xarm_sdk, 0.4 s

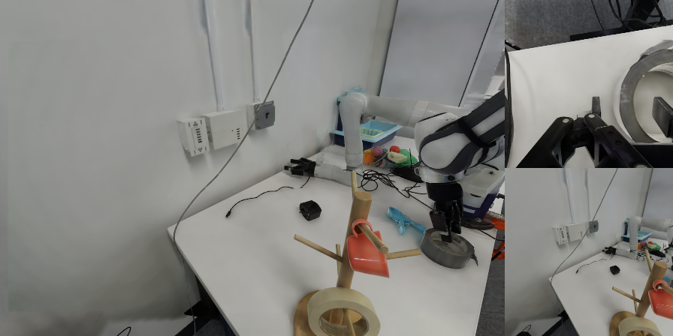R 437 -236 44, -39 5 -92, 14 99 0, 55. Camera 442 468 517, 71 -54 -45, -63 -77 -6
arm.set_servo_cartesian([437.2, -235.5, 43.6, -179.8, -23.4, 171.9])
arm.set_gripper_position(534)

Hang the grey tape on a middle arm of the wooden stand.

arm.set_servo_cartesian([433.7, -236.9, 34.0, -179.6, -22.1, 171.3])
arm.set_gripper_position(540)
